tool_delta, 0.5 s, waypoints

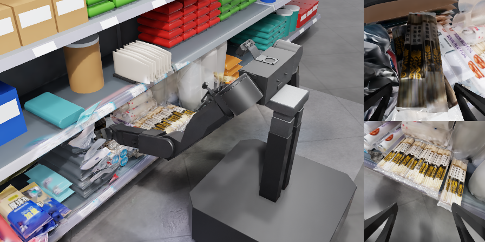R 110 1138 1819, -77 62 15, 19 -1 98, 86. L -358 1125 1530, -41 61 68, 86 0 51, 99. Base. Camera 1325, 0 56 83, 100 0 0

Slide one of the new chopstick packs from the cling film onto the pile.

R500500500500500500501 L499500500500500500460 B500500500
